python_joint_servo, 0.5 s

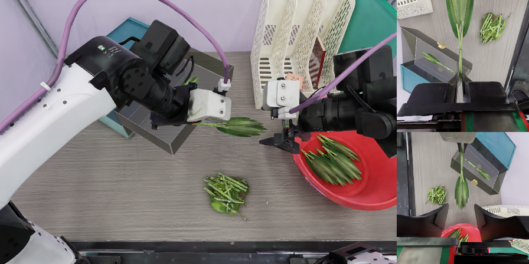R joints 17 70 71 -48 -43 -61, 269 -125 265, 27 79 -55, 94 -9 33, 71. L joints -39 98 102 -68 12 56, 295 57 238, 19 -44 -88, -96 8 -25, 6. Camera -7 4 707, 50 2 -86, 1 -100 -2
right.servo_j([0.298, 1.225, 1.232, -0.846, -0.742, -1.057])
right.gripper.move(0.071)
left.servo_j([-0.689, 1.706, 1.773, -1.187, 0.209, 0.977])
left.gripper.move(0.006)

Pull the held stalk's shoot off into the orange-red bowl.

right.servo_j([0.347, 1.256, 1.162, -0.716, -0.710, -1.011])
right.gripper.move(0.072)
left.servo_j([-0.689, 1.713, 1.773, -1.186, 0.209, 0.977])
left.gripper.move(0.002)
